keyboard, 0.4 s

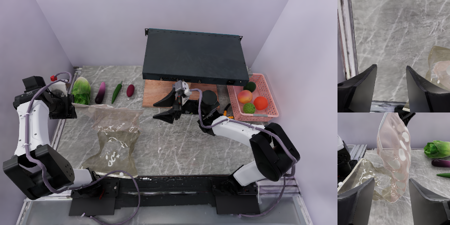R -35 592 367, -99 -13 -3, -3 1 100, 50. L -420 687 394, -2 87 49, 100 0 5, 44. Camera 855, 2 86 52, 100 -2 0

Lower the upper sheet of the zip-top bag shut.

R> a11 r11 s11 L> x1
